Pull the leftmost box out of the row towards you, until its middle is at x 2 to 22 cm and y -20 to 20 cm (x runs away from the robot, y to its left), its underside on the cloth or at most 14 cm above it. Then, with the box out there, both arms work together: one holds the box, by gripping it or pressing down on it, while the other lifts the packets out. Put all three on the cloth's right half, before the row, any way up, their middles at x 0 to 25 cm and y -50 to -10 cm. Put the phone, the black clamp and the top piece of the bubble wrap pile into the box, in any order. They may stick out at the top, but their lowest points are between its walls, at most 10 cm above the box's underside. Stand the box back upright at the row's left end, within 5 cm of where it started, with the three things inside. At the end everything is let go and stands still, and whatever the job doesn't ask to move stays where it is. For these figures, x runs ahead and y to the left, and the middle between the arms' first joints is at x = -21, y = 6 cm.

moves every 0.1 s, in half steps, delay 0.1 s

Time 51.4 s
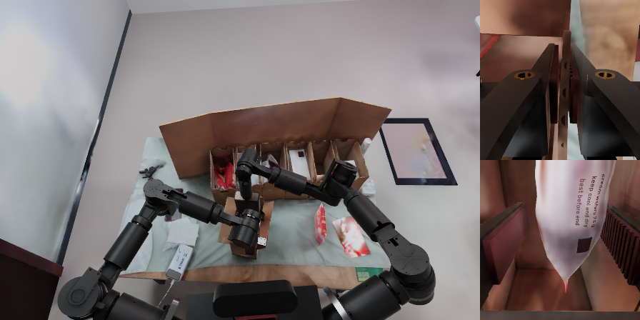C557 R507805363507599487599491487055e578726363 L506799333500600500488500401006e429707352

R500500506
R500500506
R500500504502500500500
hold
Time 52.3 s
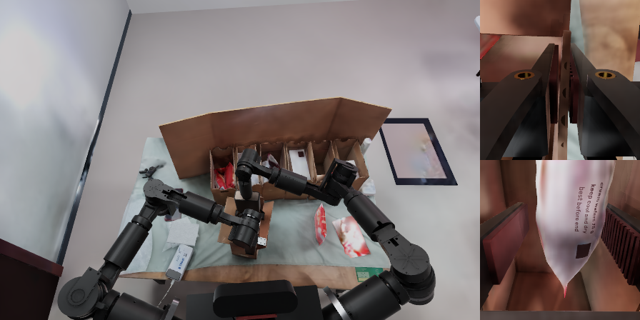C557 R507805364507599488599491487055e578726363 L506799333500600500488500401006e429707352

R500500502500500500495
R500500500500500500490
R500500500500500500490
R500500500500500500490
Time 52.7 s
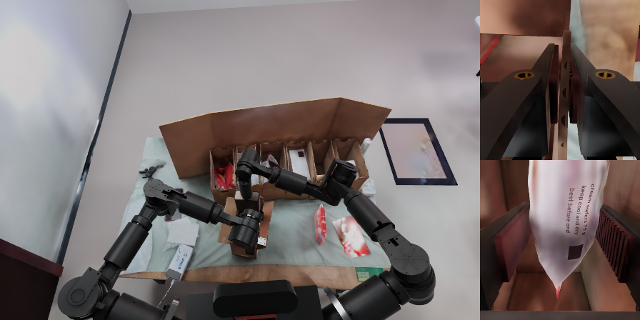C557 R507805365507599488599491487040e578726363 L506799333500600500488500401006e429707352

R500500500500500500490
R500500500500500500490
R500500500500500500490
R500500500500500500490
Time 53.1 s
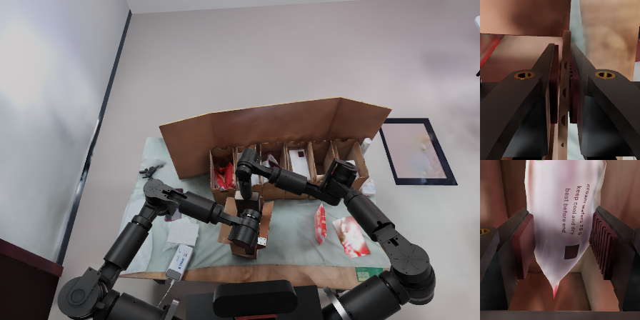C557 R507805365507599488599491487035e578726363 L506799333500600500488500401006e429707352

R500500500500500500495
R500500500500500500495
R498482498500498500495
R496466496502498502505
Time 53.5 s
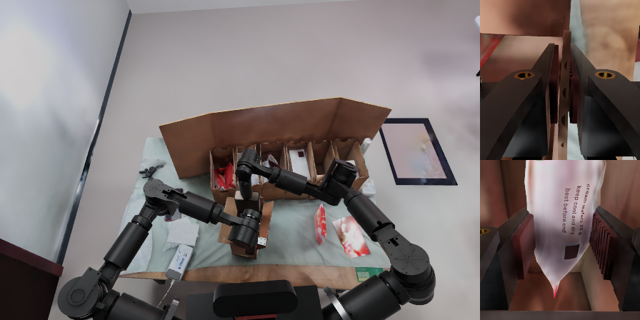C557 R507805365507599488599491487035e578725363 L506799333500600500488500401006e429707352

R492430493502498506500
R493404491501496508500
R492390495502496506500
R496388500
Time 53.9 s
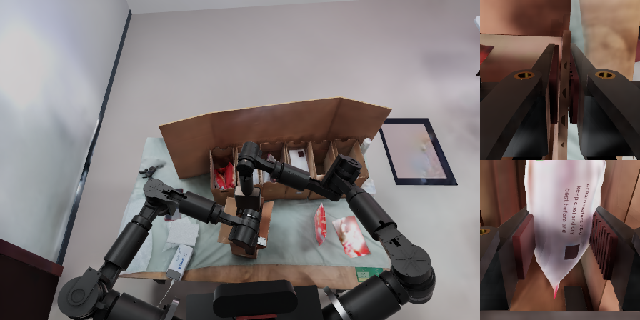C557 R506788363503599490599495489035e578718365 L506799333500600500488500401006e429707352

R496386502
R498386500
R508388499
R520392498
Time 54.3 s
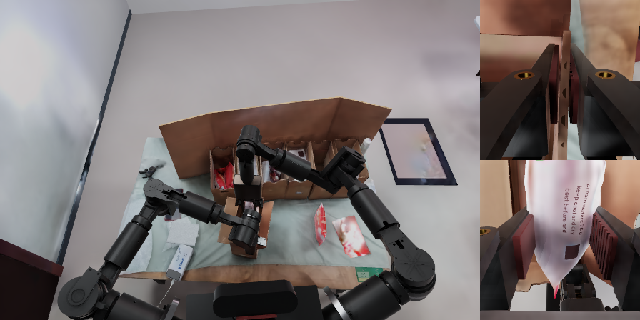C557 R506765363503599490599496490035e576708367 L506799333500600500488500401006e429707352

R551410492
R577424488
R589434489
R589436489
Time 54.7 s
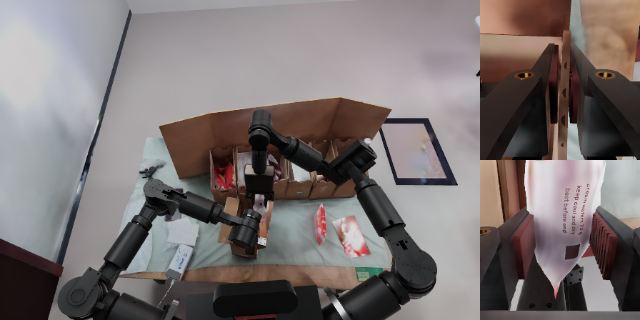C557 R519748360503599490599496489035e582701370 L506799333500600500488500401006e429707352

R589436489
R587438489
R565454491e559464513
R542468495e552460508
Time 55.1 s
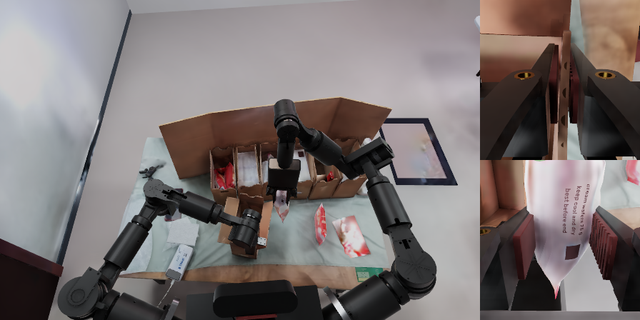C557 R536737358503599489599496490035e592697373 L506799333500600500488500401006e429707352

R522484500
R508494501
hold
hold
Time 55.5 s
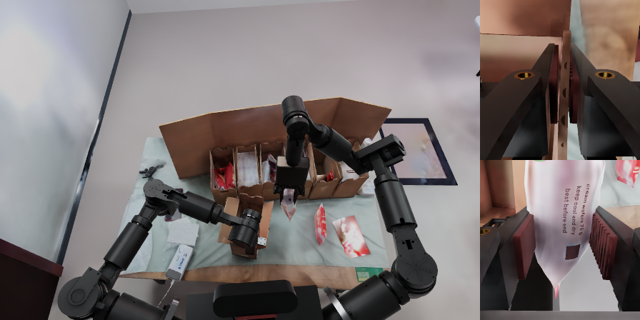C557 R539735358503599490599496489035e598694374 L506799333500600500488500401006e429707352

R502522504e512512503
R507576519e540540505
R520646532502498500500e578570504
R544704529504496500500e609592496
R572732507502490498500e630598484
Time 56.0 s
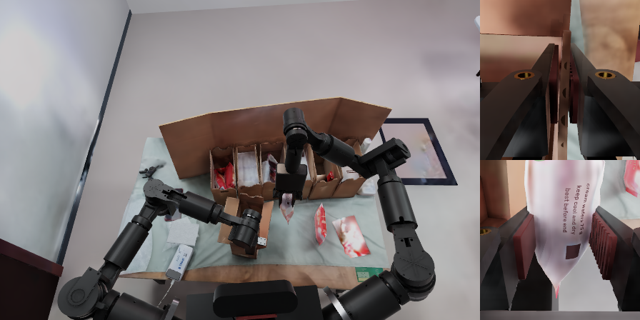C557 R541760363501600492600498492035e610705373 L506799333500600500488500401006e429707352

R594732475498484496500e631588470
R600706447496480496500e621570461
R589656435494482498500e597548461
R560594448494488498500e562526473
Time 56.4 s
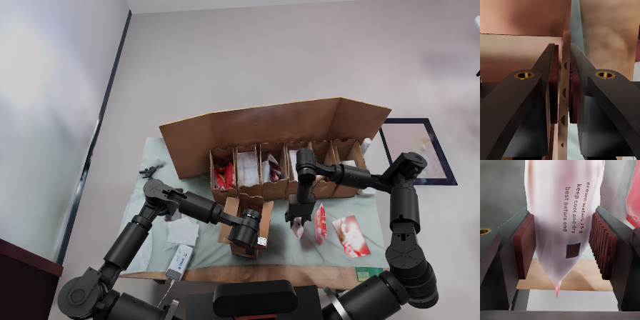C557 R559801354504599491600496506034e631719369 L506799333500600500488500401006e429707352

R528538476e527508488
R506508494
hold
hold
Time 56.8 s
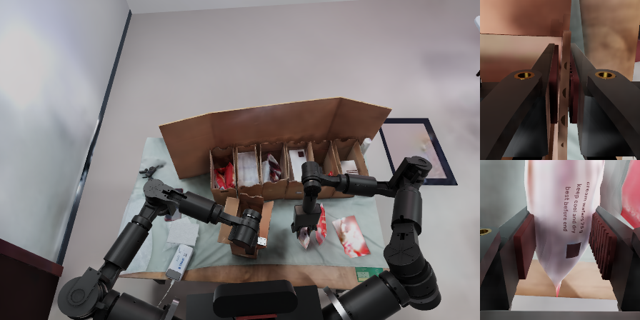C557 R562806352505599490600496508034e637721366 L506799333500600500488500401006e429707352

hold
R500502500
R500504500
R500504500
R500504500e506486502
R500504500e506482502
R502504502
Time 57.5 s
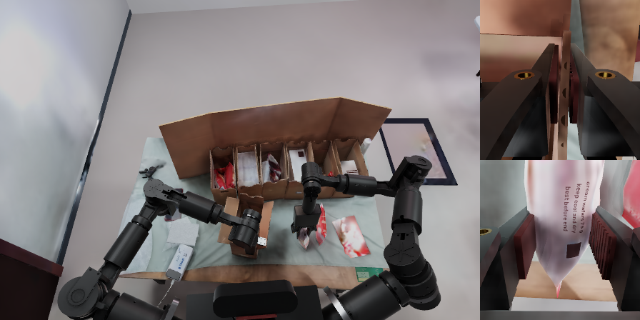C557 R562807352505599490600496508034e637720366 L506799333500600500488500401006e429707352

R500504500
R500504500
R500506500
R500506500e504484502
R500500500
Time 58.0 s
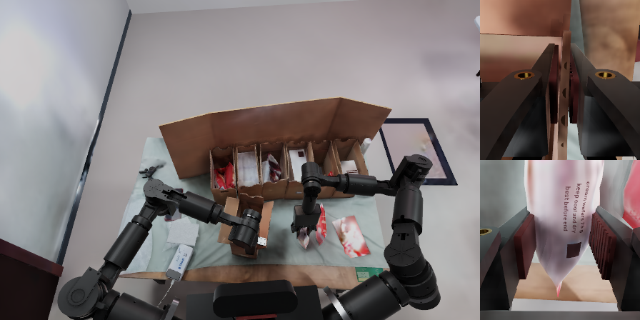C557 R562808352505599490600496508034e637719367 L506799333500600500488500401006e429707352

R500500500
hold
hold
hold
R500500500500500500530 L500500500500500500531
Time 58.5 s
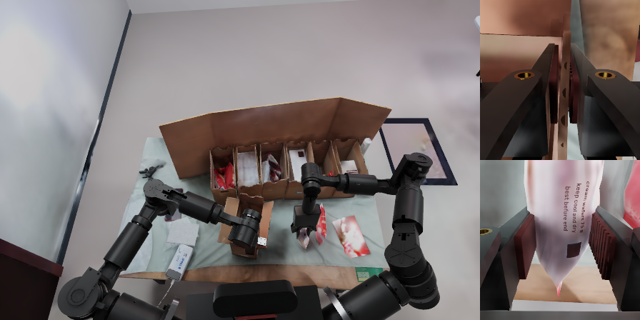C557 R562808352505599490600496508034e637717367 L506799333500600500488500401006e429707352

R500500500500500500530 L500500500500500500531
R500500500500500500523 L500500500500500500527
R500500500500500500506 L500500498500500500508
hold
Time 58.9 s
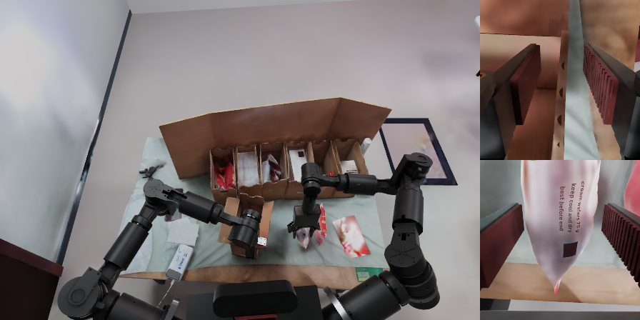C557 R562808352505599490600496508063e637717367 L506799333500600500488500401035e429706352

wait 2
R500486500 L500486500
R500470500 L500472500
R502438500 L502442500
R504414502 L502416502
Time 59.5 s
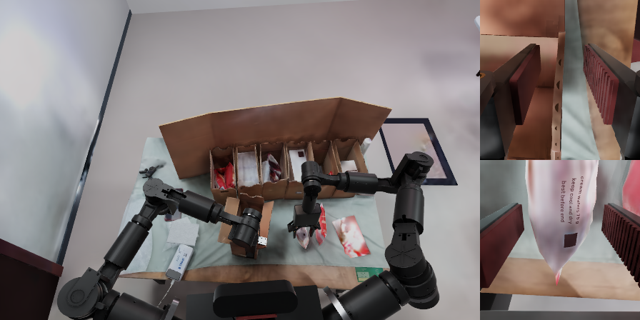C557 R562802351505599489600496508063e638713367 L506793332500600500487500401035e430703352

R525410510e528426502 L502402502
R547414516e551416490 L502398502
R563418521 L481406509500494500500
R569422519 L459414517500488500500
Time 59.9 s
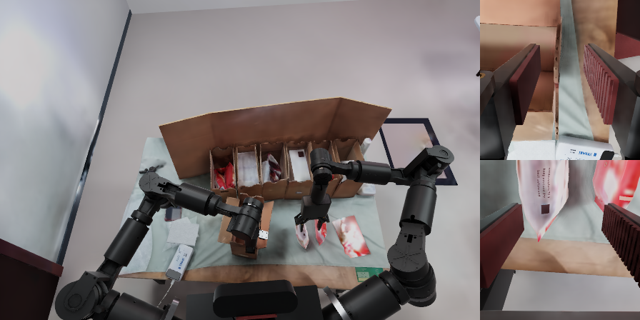C557 R570784353505599489600496508063e645700366 L505773333500600500489500401035e428694353

R571424521 L438426525500482500500
R571424521 L430436529500480500500
R569426519e564426449 L428442529500480500500
R567428519e558428444 L428442529500480500500
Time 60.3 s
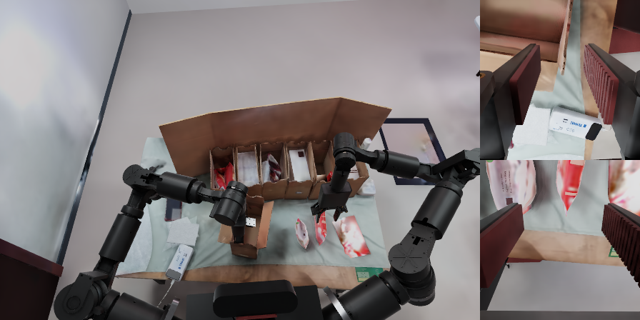C557 R584769357504599490600496509063e657687358 L492760337499600499503499400035e418687355

R549446516 L446456522500486500500
R533464511 L465472515500490500500
R516482503 L483488507
R506494502 L496496502
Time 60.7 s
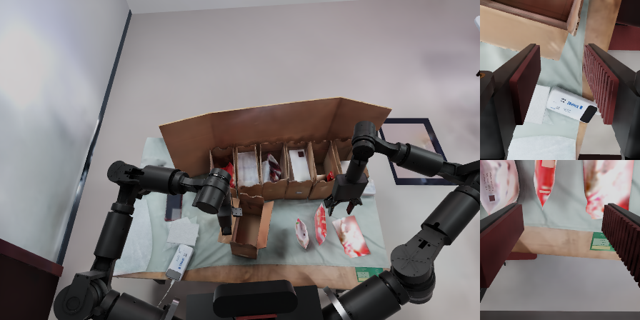C557 R591761359504599490600496508063e663679352 L484754340499600499510499401035e410684357

hold
hold
L491508509500502498500e486508503
L470530530498506496500e451532508
L438558553496508494500e409560509
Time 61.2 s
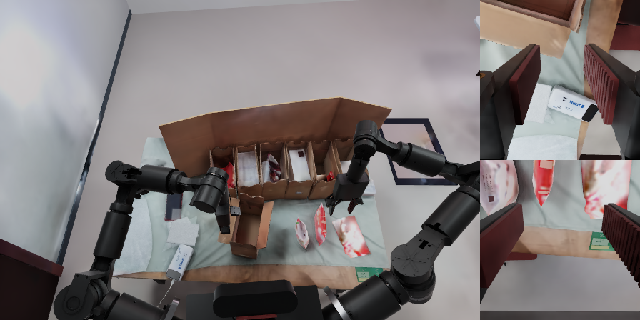C557 R591761359504599490600496508063e664679351 L481755343501600499508499400035e403688357

L403584567496510494500e372582500
L371604566498512496500e347592484
L347612557500514498500e336586462
L335610540502514502500e340572444
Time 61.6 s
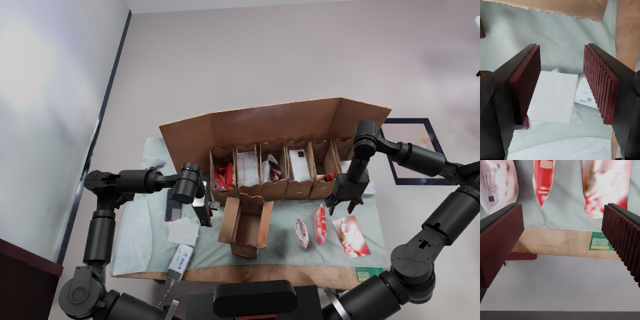C557 R591761359504599490600496508063e664679351 L458775356504600498495498400035e379702354

L342594520502512506500e360552435
L367572506501510508500e394530440
L416544500502504506500e435514459
L464518497e473504482
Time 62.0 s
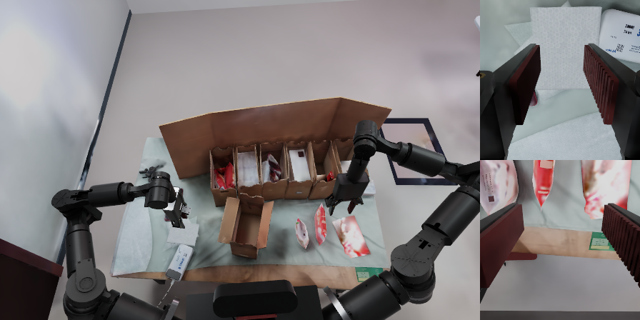C557 R591761359504599490600496508063e664679351 L431790359499600499488499401035e357711345

L492504497
hold
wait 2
L505530514e504512500
L513600541498498498500e512538499
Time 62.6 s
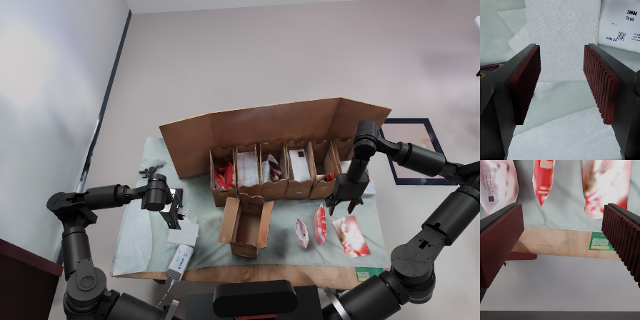C557 R591761359504599490600496508063e664679351 L432791360500600501487501401035e355713343

L510658553498498500500e518560495
L497642538e516554495
L495570512e508526497
L498518500
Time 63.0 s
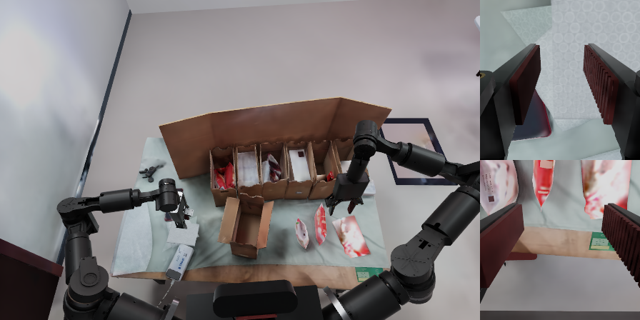C557 R591761359504599490600496508063e664679351 L432815368500600499488499401035e357720342

hold
hold
hold
L500500500502502500465
L500500502502502500465
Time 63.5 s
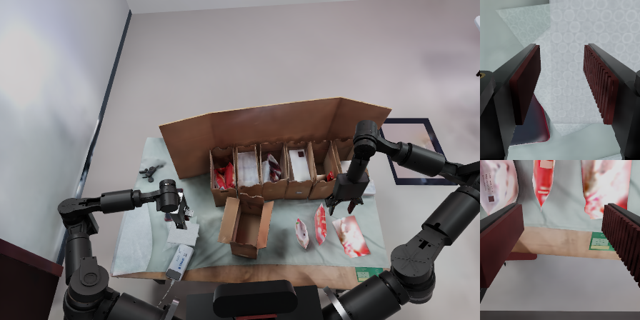C557 R591761359504599490600496508063e664679351 L432816368500600500488500401024e357721342

L500500500500500500477
L500498500500500500493
L500500500500500500492
L500500500500500500493
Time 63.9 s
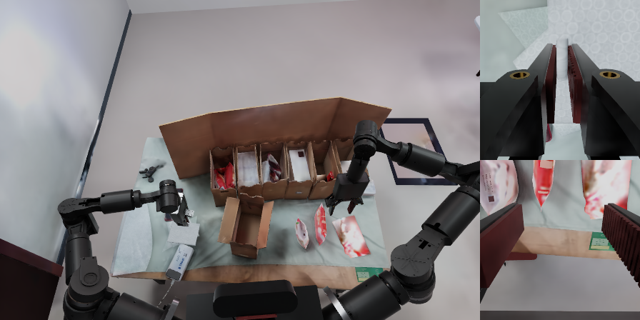C557 R591761359504599490600496508063e664679351 L432816368500600500488500401009e357721342

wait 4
L500494498
L498486494
L499470488
L497456482
L498448480
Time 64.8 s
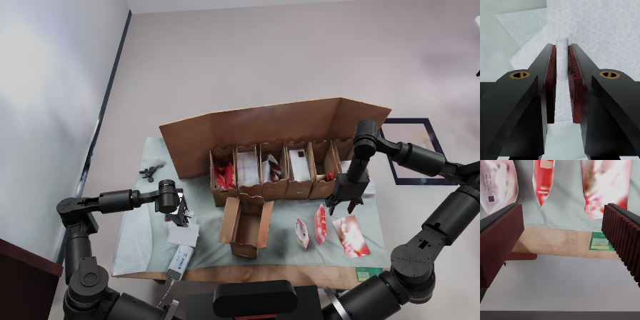C557 R591761359504599490600496508063e664679351 L433811365500600499487499401009e356719342

L498444478
L498442476e498490502
L498440474e500494502
L500436472500500502493
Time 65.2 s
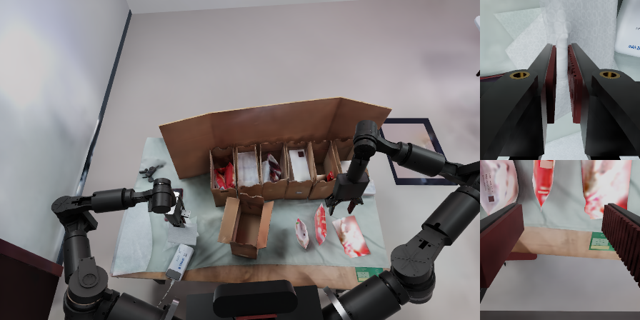C557 R591761359504599490600496508063e664679351 L432799360500600499487499401009e355716343

L502434472500498502492
L516434477500490500492
L528434480500484498493
L547438490502476498492
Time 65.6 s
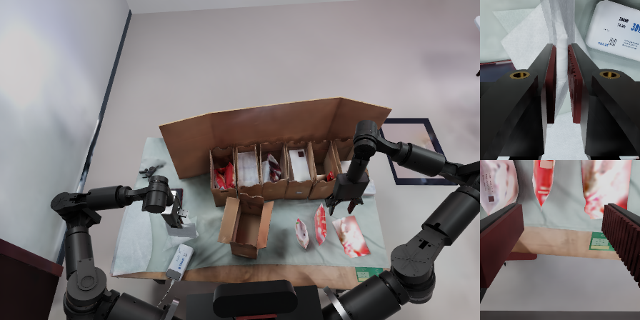C557 R591761359504599490600496508063e664679351 L433788355499600499494499400009e358713345

L558444496502470500492e567492537
L566450501500468500492e577492538
L570454501500466500493
L570454501500466500493
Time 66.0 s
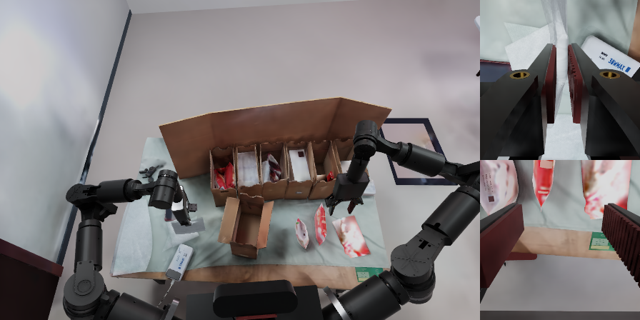C557 R591761359504599490600496508063e664679351 L446775355499600500522500403009e372709352

L570452501500468500492
L568452501502466500492
L568452501502466500493
L568454501500466500492
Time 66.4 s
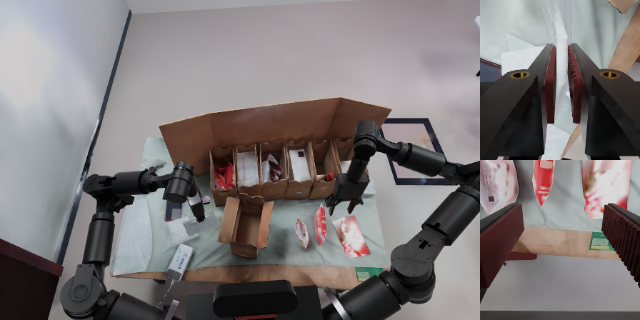C557 R591761359504599490600496508063e664679351 L458767355499600500545500411009e385703356

L566454501500466500492
L566452501500466500492
L568452501500464500492
L568454501502464500492
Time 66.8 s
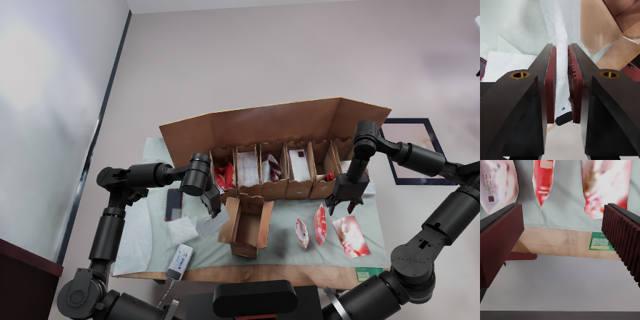C557 R591761359504599490600496508063e664679351 L472758355499600499568500426009e399695358

L568454501502466500492
L566454501500466500492
L566454501500464500492
L566454501502466500492
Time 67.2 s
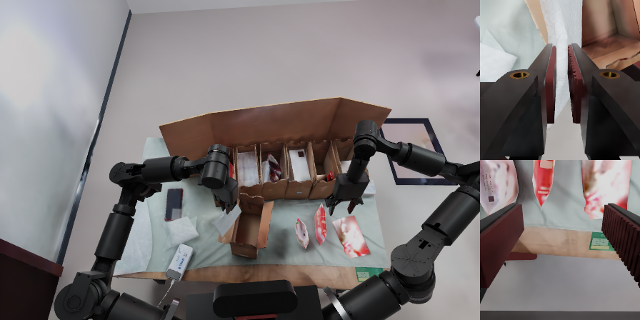C557 R591761359504599490600496508063e664679351 L487747356500600499587500451009e414686356

L564454499502466500492
L556460498500470500492
L550466500500474500492
L540472501500480500492
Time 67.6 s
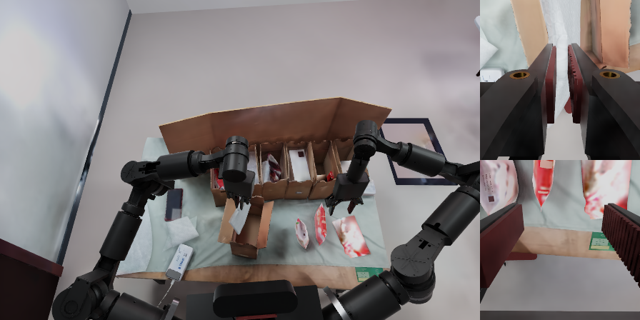C557 R591761359504599490600496508063e664679351 L499739356500600499596500472009e425678352

L532478500500484500492
L520486500500488500492
L512492499500494500492
L506496498
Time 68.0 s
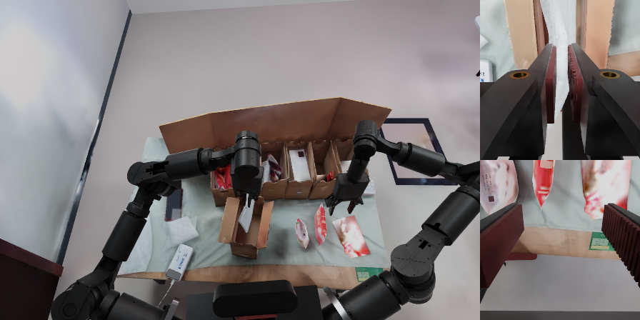C557 R591761359504599490600496508063e664679351 L503736356500600499598500480009e430675349

hold
hold
hold
hold
